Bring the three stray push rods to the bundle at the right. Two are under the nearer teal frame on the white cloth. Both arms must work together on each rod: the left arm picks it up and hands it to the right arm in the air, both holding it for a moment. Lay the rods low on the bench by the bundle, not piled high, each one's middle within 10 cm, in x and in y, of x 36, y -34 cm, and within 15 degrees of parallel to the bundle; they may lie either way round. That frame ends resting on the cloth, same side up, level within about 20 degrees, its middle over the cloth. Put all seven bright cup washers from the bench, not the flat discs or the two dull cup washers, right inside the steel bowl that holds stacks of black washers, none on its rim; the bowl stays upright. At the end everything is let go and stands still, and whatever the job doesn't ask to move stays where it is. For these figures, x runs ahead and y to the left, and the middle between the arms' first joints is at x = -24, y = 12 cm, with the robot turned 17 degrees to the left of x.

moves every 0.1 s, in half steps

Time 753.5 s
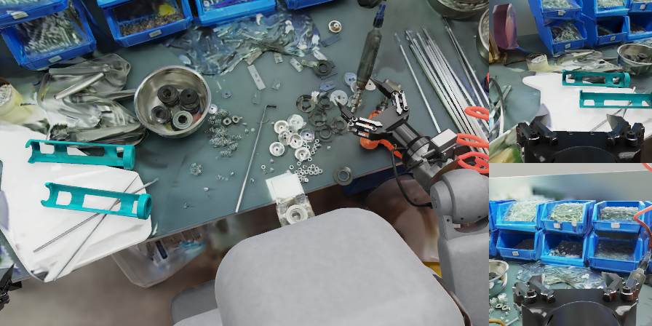C571 R553719363447525581584500554088e609735219 L382723279508557582600498492088e427689143

R498500499e503498503
R491498502501496498500e512494510
R479494500501490496500e526488520
R468492502501484496500e540482530
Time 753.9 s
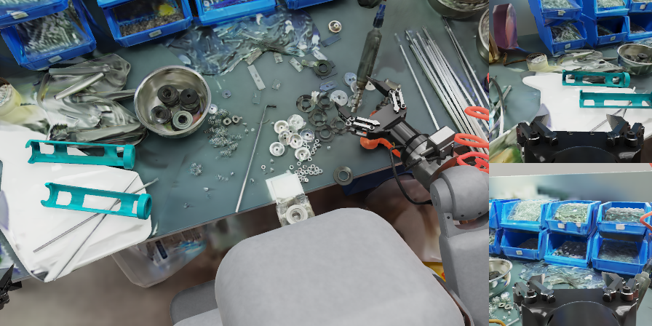C571 R551718364444526579581498558088e613733222 L382723279508557582600498492088e427689143

R462494502502480494500e550474539
R456494500501478490500e557466549
R451494499501474490500e563456557
R443494495501470488500e567446566
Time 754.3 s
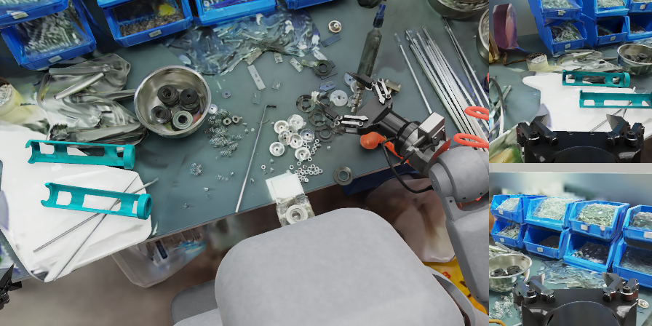C571 R541716363433529568570492571088e624725233 L382723279508557582600498492088e427689143

R444500493500468485500e567436574
R441502490498466485500e564424582
R441506488497466482500e560414589
R443508482495466480500e553402594
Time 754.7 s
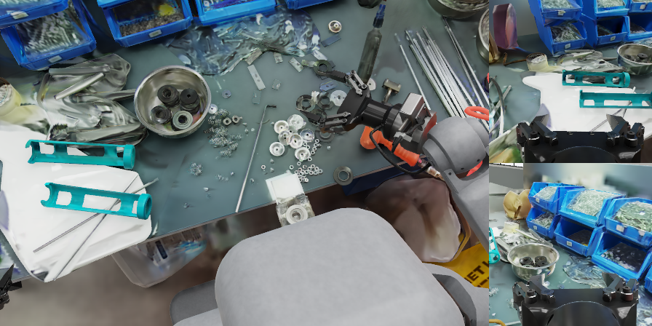C571 R528716360422538550549487586088e637708250 L382723279508557582600498492088e427689143

R446510479496466478500e544392595
R450514478496466478500e531384598
R456518478494466476500e518376598
R463522477493468473500e504368599
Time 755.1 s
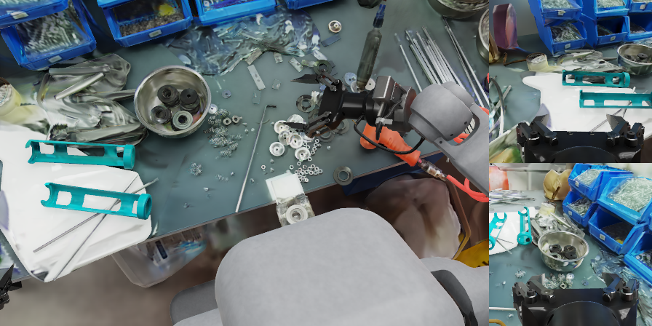C571 R517719355420553528523484596088e642684270 L382723279508557582600498492088e427689143

R467520478493470473500e488364596
R471522477491472473500e473364590
R475522479492472471500e458364586
R483518485496476470500e444366574
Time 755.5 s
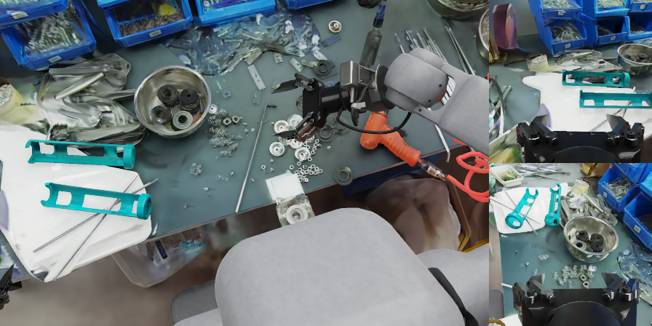C571 R511723349428569508499487599088e636656288 L382723279508557582600498492088e427689143

R485518487495478472500e432372566
R489518487495480472500e422380557
R491516493495482472500e414390549
R491512493497482474500e410398541
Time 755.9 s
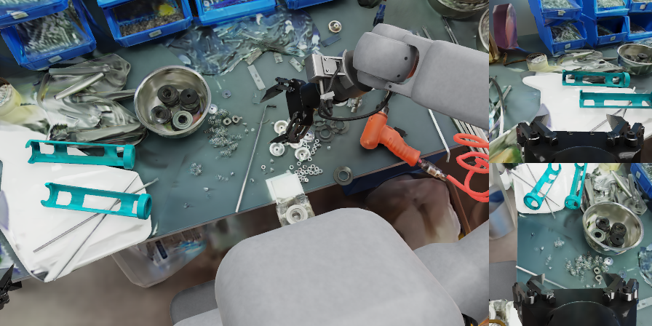C571 R508726346443582496482493598088e620632299 L382723279508557582600498492088e427689143

R493512496499486475500e407410530
R495510496499488475500e409420522
R494508498500488477500e410430517
R494506500501490482500e416442510
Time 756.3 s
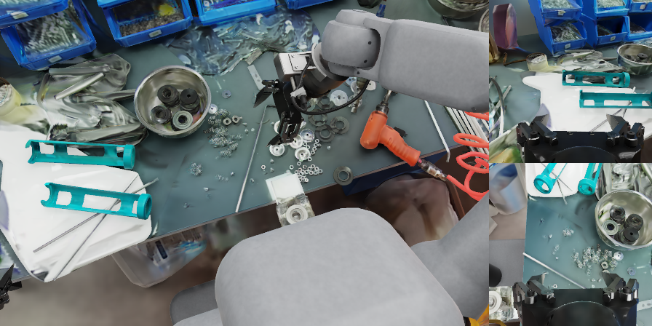C571 R506728345458590490472497596088e602616304 L382723279508557582600498492088e427689143

R496506501500492484500e426452506
R496504501500494485500e437462503
R498502501501496488500e448472500
R498502501500496492500e463480500
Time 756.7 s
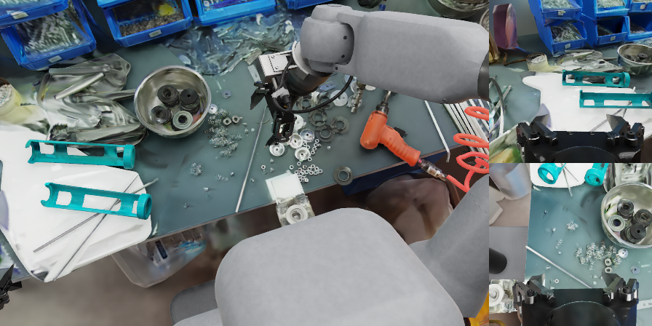C571 R506729344467594489468500595088e590609304 L382723279508557582600498492088e427689143

Re479490500
Re492496500
hold
hold
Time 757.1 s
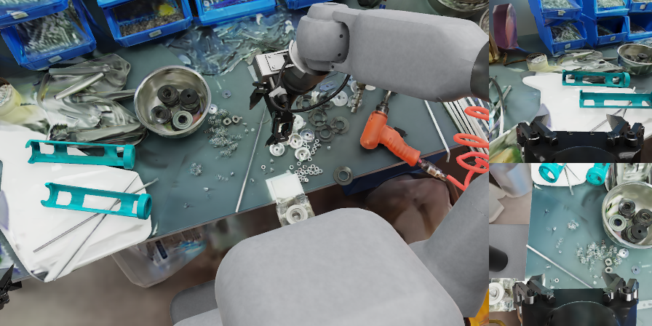C571 R505729345468594489467500594088e588608304 L382723279508557582600498492088e426689143

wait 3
L503500505e495500503
L513500520502508501500e481502507
L528502541504516499500e462504518
L540502559504522499500e444506530
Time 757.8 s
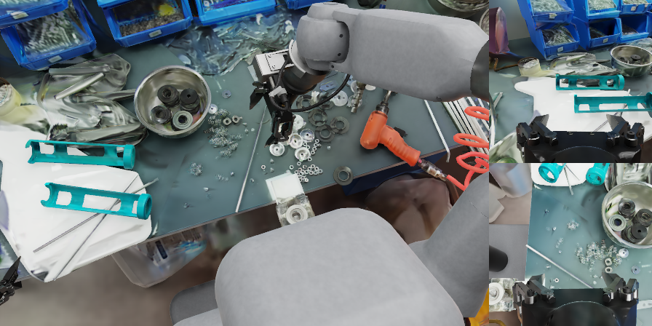C571 R505729345468594489467500594088e587608304 L385723285513556582599498485088e421689146

L554502573504528499500e429504540
L570502584506536502500e415502553
L585504590506540502500e407496566
L596504589505544504500e403488579
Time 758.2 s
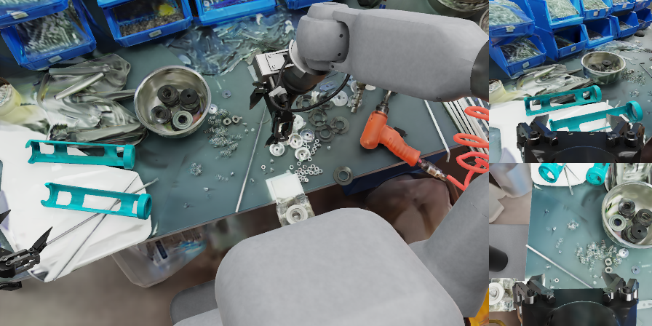C571 R505729345468594489467500594088e587608304 L401723302534553578592501460088e404688158

L607506586505548505500e400478593
L614510577502550509500e402468606
L617516565499552512500e407454618
L614520552498552516500e417438627
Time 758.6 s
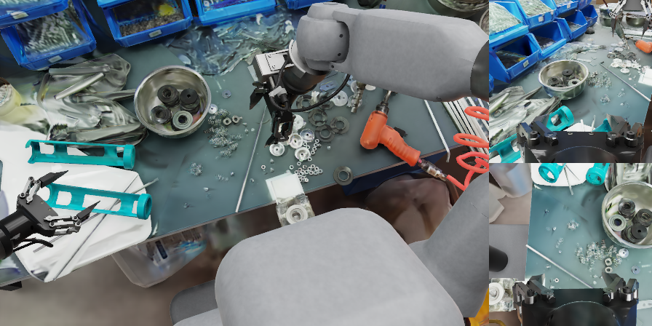C571 R505729345468594489467500594088e587608304 L424725317556555562571507430088e385680180

L606528538495552519500e431424630
L593536524494550523500e447410633
L576544511491548526500e466402632
L556546499490546530500e485388629
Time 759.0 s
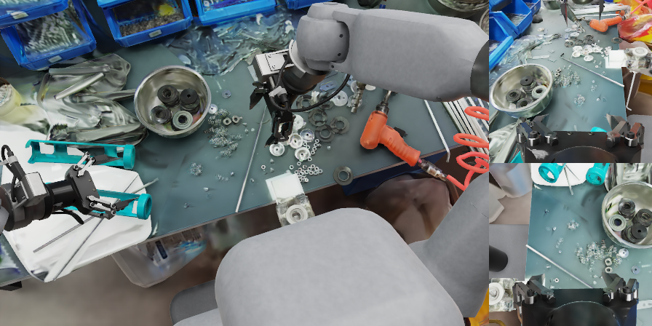C571 R505729345468594489467500594088e587608304 L443733321564567537540513409088e376662206

L529544492488542534500e504380621
L506546485488538536500e522378610
L484540483488534536500e539380600
L464534482488528536500e551384587
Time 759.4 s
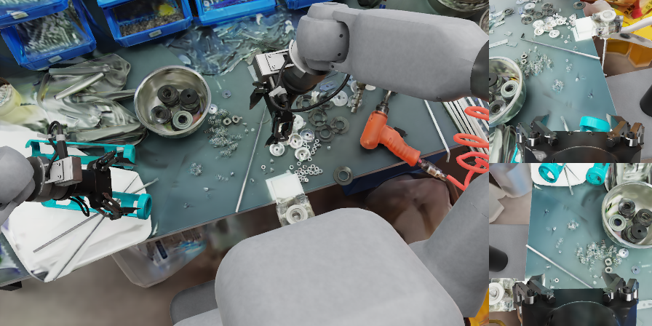C571 R505729345468594489467500594088e587608304 L444741318552584515511511401088e381638228

L448524486489524539500e561392573
L437514487490522537500e568400562
L432504490490518535500e571410551
L430496491493512531500e568424538
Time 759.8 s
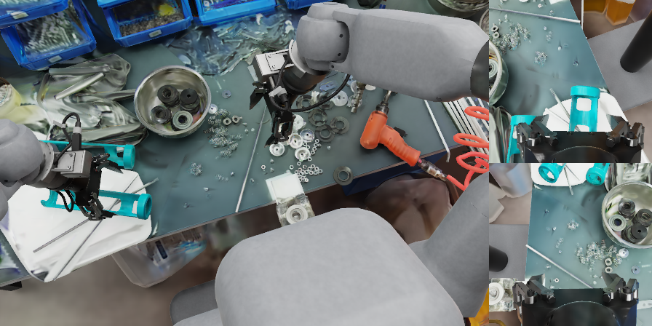C571 R505729345468594489467500594088e587608304 L433743315531595503495505400088e393619241

L438490493494510528500e563438528
L445488497496508522500e552452521
L459488499498506516500e539466515
L473492499499502510500e525480507
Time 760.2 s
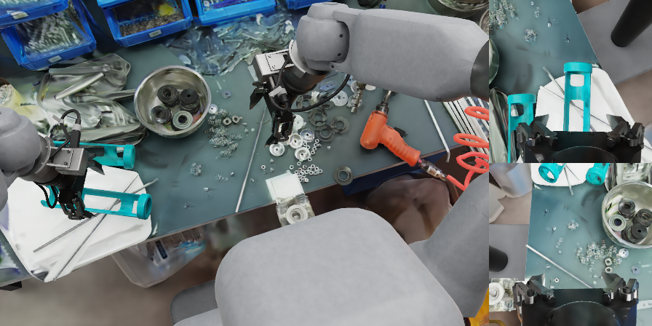C571 R505729345468594489467500594088e587608304 L424741314518598499489501401088e403610245

L490496499e510492503
hold
hold
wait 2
L498516499500502500491
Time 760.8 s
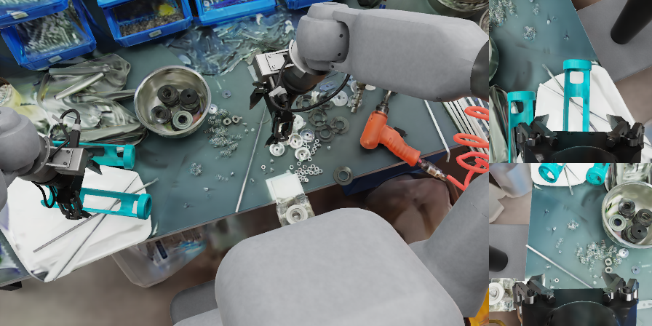C571 R505729345468594489467500594088e587608304 L423741315517599499489501401087e404610245

L499530498499504502491
L502554492498506501486
L502568492498506499490
L505562491496502499494
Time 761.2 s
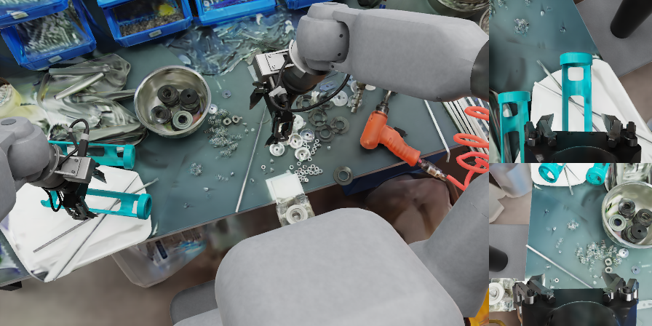C571 R505729345468594489467500594088e587608304 L423752314516599498485501401073e403613251

L504548493
L500536500
L500532500
L500518500500500500462
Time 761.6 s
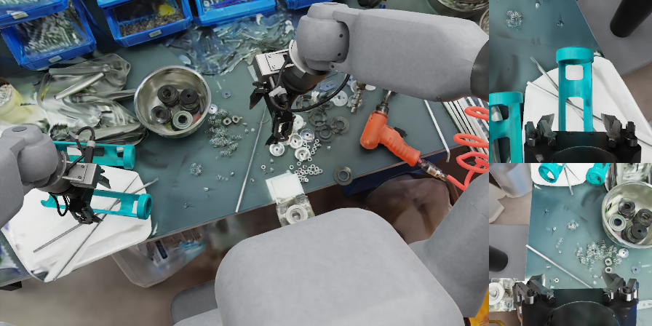C571 R505729345468594489467500594088e587608304 L423758314517599498486500401067e402616255

L500508500500500500462
L499502502500500500473
L500502500500500500483
L500502500500500500483
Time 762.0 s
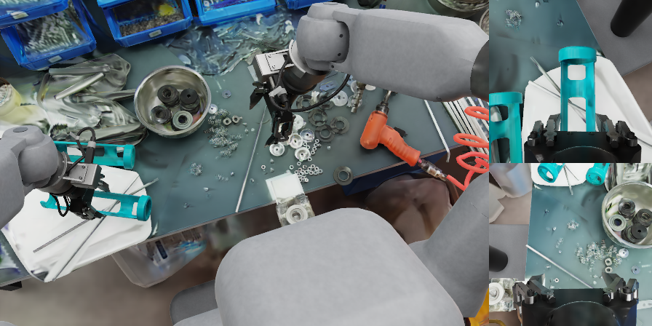C571 R505729345468594489467500594088e587608304 L423759314517599498485500401052e402616255

L500502500500500500483
L500486500
L500472500
L474458505501488498490
L445454510501476498490
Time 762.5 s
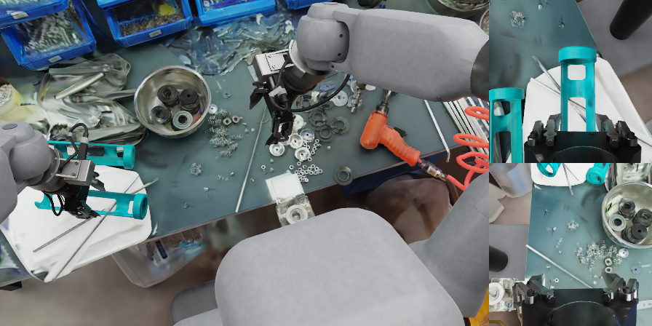C571 R505729345468594489467500594088e587608304 L420754313517598498491499400052e401615252

L406470518502462501490
L384486522501452502490
L392508516501456502490
L411520513502464501490
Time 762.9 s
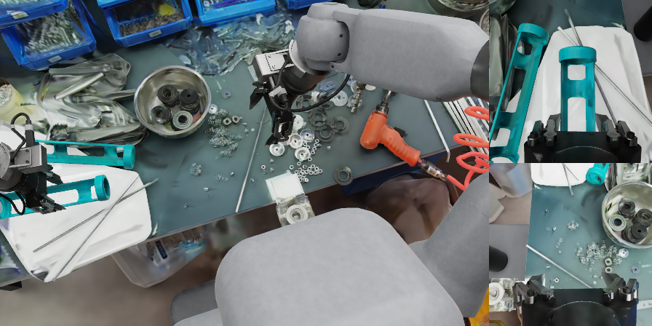C571 R505729345468594489467500594088e587608304 L400752317516599503520500402052e397617247

L453530504501480498490
L479532502500492500490
L499518502
L499504502
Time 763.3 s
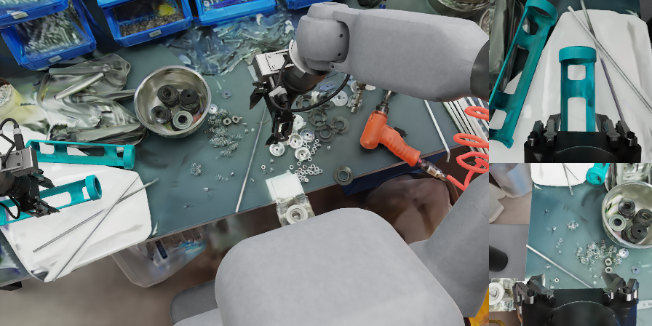C571 R505729345468594489467500594088e587608304 L395757316516599504526500403052e395621248

L500498506
L501498504
L501498504
L501498504
L501498502
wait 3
L500502500
L500504500
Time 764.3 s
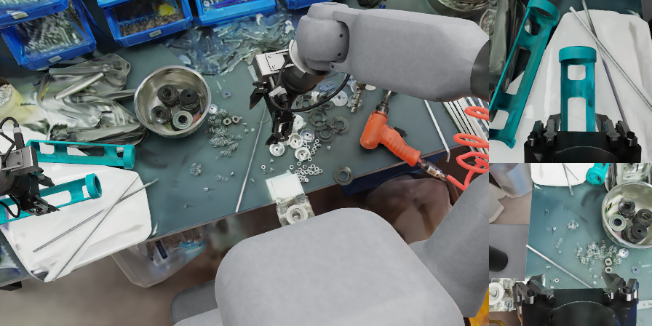C571 R505729345468594489467500594088e587608304 L395757317516599505526500403052e395621248

L500508500
L501510498
L501510498
L500510500
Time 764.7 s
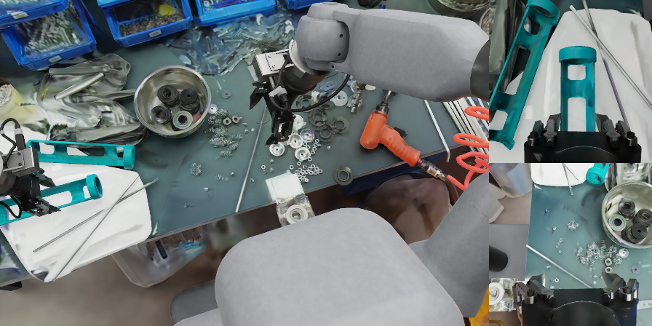C571 R505729345468594489467500594088e587608304 L395759317516599505526500403052e395621249

L500510500
L500510500
L500500500
L500500500
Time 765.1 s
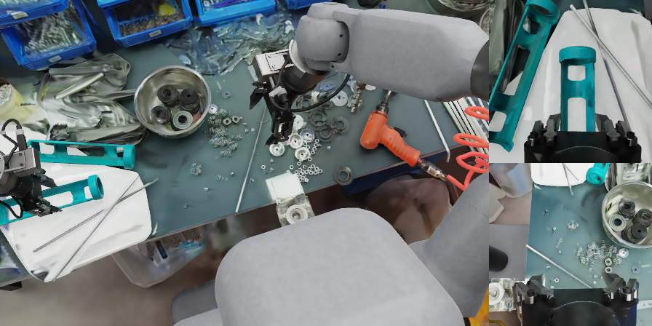C571 R505729345468594489467500594088e587608304 L396759317516599505526500403052e394622249

hold
hold
L500502500500500500516
L500502500500500500516
L500500500500500500514
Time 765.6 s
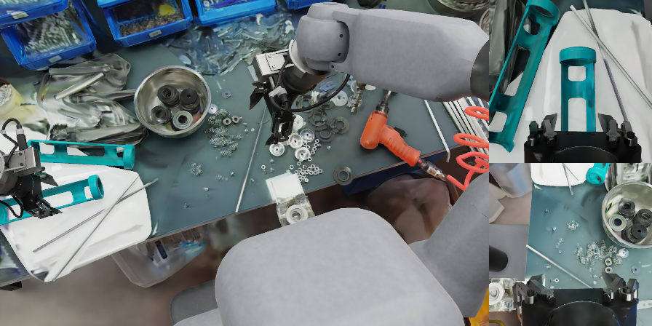C571 R505729345468594489467500594088e587608304 L396759317516599505526500403065e394622249

hold
hold
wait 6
L498486499
L500470500
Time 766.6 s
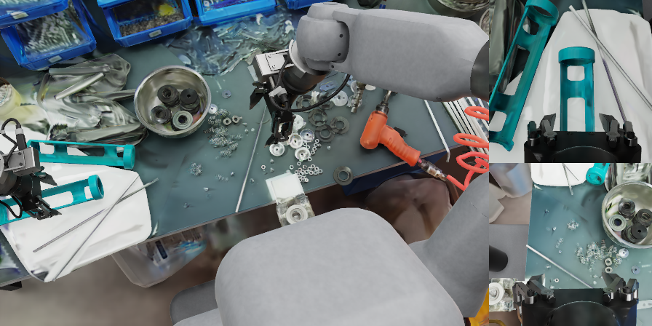C571 R505729345468594489467500594088e587608304 L395758317516599504526500403067e395621248

L503434497502494499500
L509410490501490496500
L522430473505472491484
L535464456508456488484
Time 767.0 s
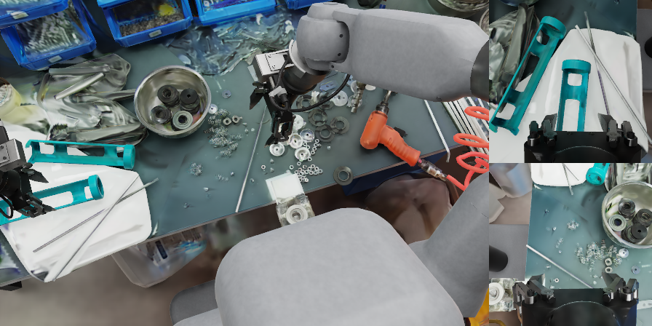C571 R505729345468594489467500594088e587608304 L398745313519598509541501409059e396615236

L545490436509452484474
L549494437511452484483
L551512437510452486476
L551526437510454486484
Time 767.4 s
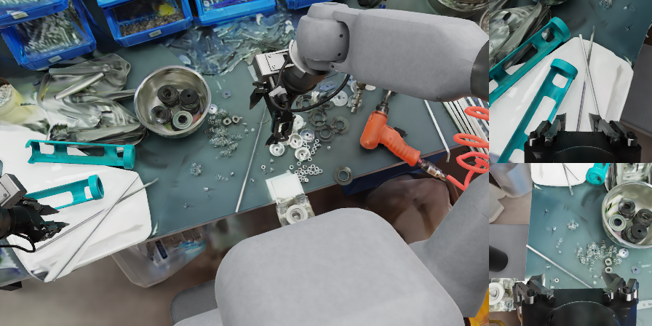C571 R505729345468594489467500594088e587608304 L406746302522595524571502429030e393617215

L544554446508466488485
L537574456507476491492
L524564471502488494495
L517544484
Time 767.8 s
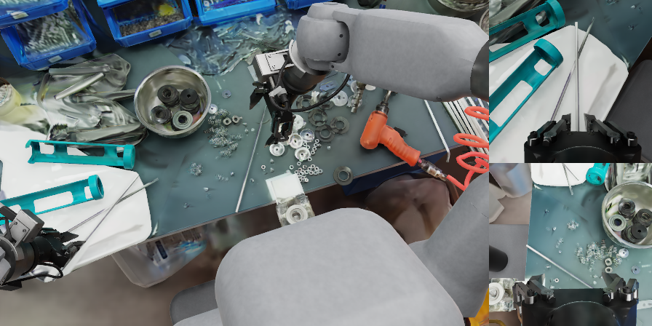C571 R505729345468594489467500594088e587608304 L411758294522593530580500440019e390623207

L504522499
L502506501
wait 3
L499504502
L499508502
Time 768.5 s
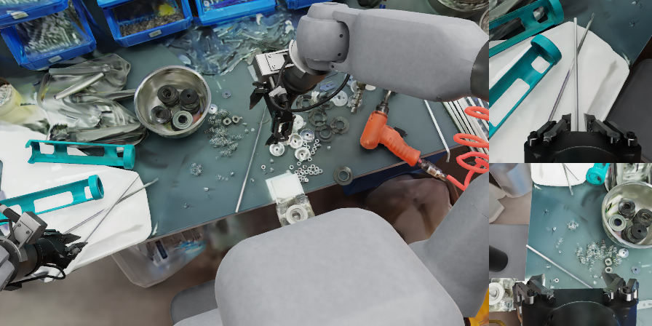C571 R505729345468594489467500594088e587608304 L411760294523593530580500440019e388625208

L502510501502502501500
L502508501
L503510497
L503510497
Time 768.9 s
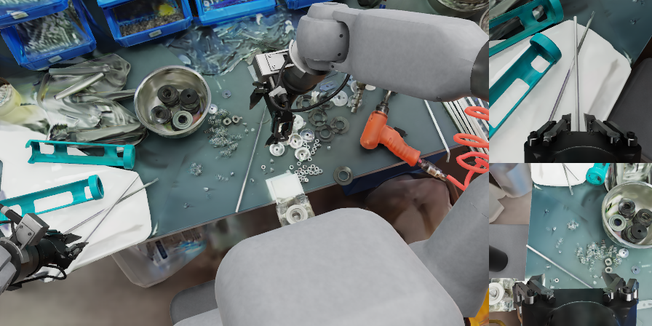C571 R505729345468594489467500594088e587608304 L411762294522592531580501439019e387626208

L502510499
L502510499
L502508501
L502508501
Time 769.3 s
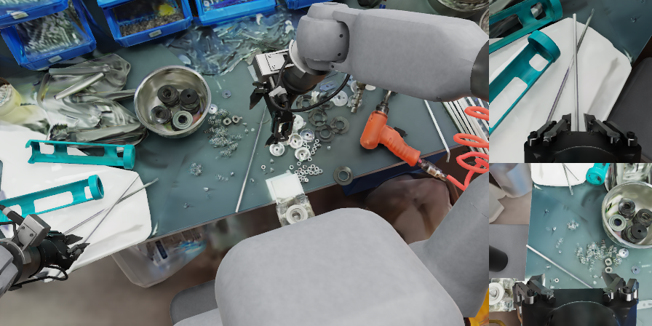C571 R505729345468594489467500594088e587608304 L411763294522592531580501439018e387627209

L500500500
L500500500
hold
hold
L500502500500500500481
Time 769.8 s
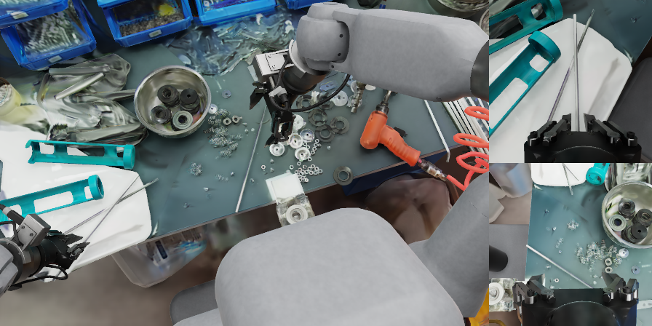C571 R505729345468594489467500594088e587608304 L411763294522592531579501439014e387627209

L500502500500500500481
L502502499500500500489
L502502499500500500495
L502500499500500500495
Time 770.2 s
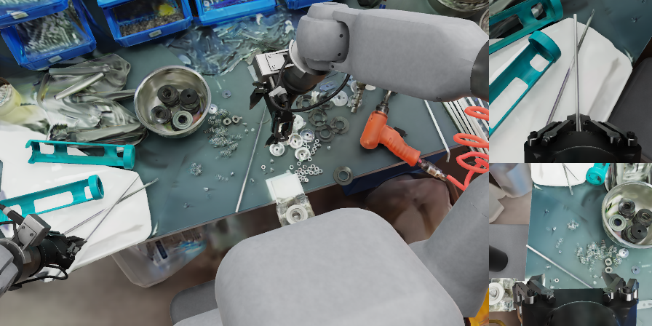C571 R505729345468594489467500594088e587608304 L411763294522592531580501439005e387627209

L501500498500500500495
hold
L500484500
L500468500
L499428504
L501396504
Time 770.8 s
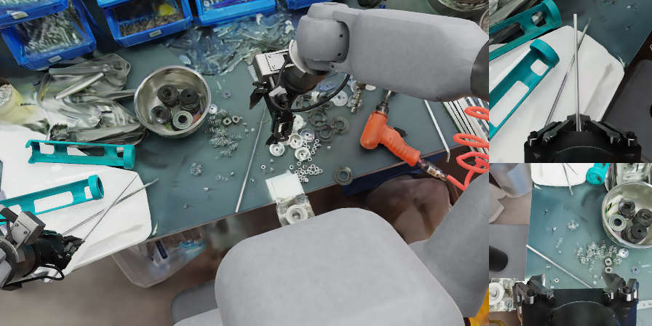C571 R505729345468594489467500594088e587608304 L412754294523592530580500440005e391621207

L522388525501508502495
L549396541501514502495
L585434561501524502495
L603470572501528504495
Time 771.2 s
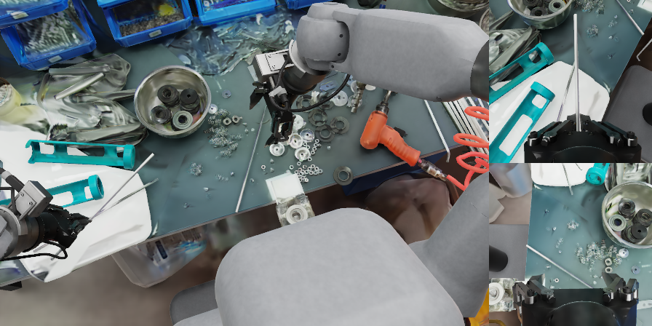C571 R505729345468594489467500594088e587608305 L424737302525593527573501431005e399612210

L615494571497530503495
L615496573497532503495e531468637
R492500498500500500485 L614496575497530503495e548464640
R485500494500500500485 L612498575499530504495
